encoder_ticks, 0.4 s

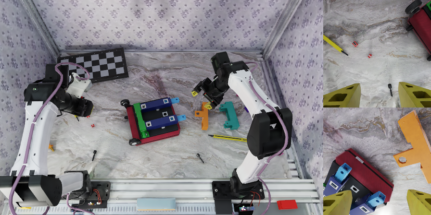R joints 12 99 85 -64 -21 51, 338 -168 149, 11 38 -92, -58 -72 -37, 58. L joints 0 70 77 -75 7 20, 255 290 230, 37 -11 -92, -32 -95 -2, 37. Camera -170 -2 953, 50 0 -86, 0 -100 0
2189,3175,3014,1316,1809,2632,58,2053,2845,2923,1197,2130,2272,37

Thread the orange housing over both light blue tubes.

2196,3184,2985,1316,1858,3092,59,2188,2758,2924,1169,2118,2177,38
